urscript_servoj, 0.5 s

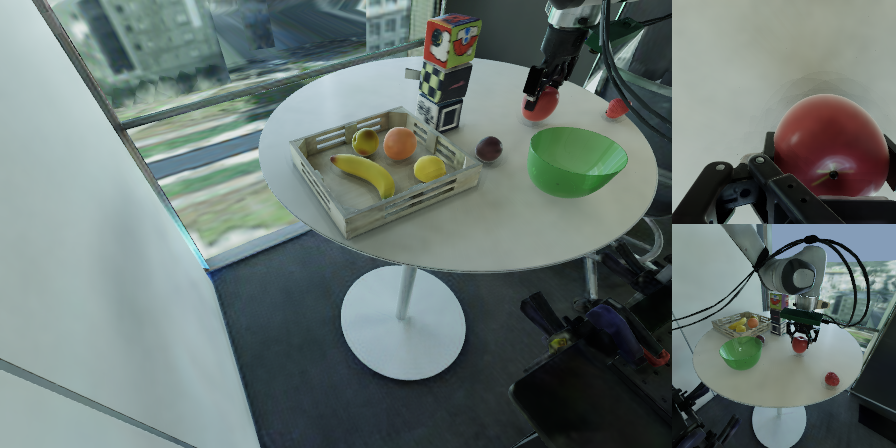R joints -13 32 -7 -103 6 134 -29, 617 -205 49, -2 2 -100, -13 99 2, 72. Camera 162 535 449, 63 -26 -73, -45 -89 -7
servoj([-0.2226, 0.5606, -0.1137, -1.7967, 0.1125, 2.3419, -0.5017])
rq_move(48)

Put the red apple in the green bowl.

servoj([-0.1700, 0.2679, -0.1270, -2.0513, 0.0634, 2.3271, -0.4421])
rq_move(165)
